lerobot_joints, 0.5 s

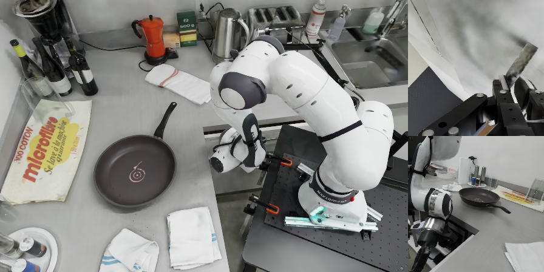R joints -7 60 -8 -127 -78 122 -113, 241 -282 -75, -40 -83 -40, 29 -52 80, 14. Camera 220 507 976, 22 -55 -81, -93 -38 0
{"j1.pos": -6.8, "j2.pos": 60.1, "j3.pos": -7.8, "j4.pos": -126.7, "j5.pos": -78.2, "j6.pos": 121.6, "j7.pos": -113.1, "grip.pos": 15}

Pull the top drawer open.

{"j1.pos": -5.1, "j2.pos": 60.2, "j3.pos": -4.8, "j4.pos": -129.7, "j5.pos": -75.0, "j6.pos": 120.4, "j7.pos": -110.7, "grip.pos": 0}
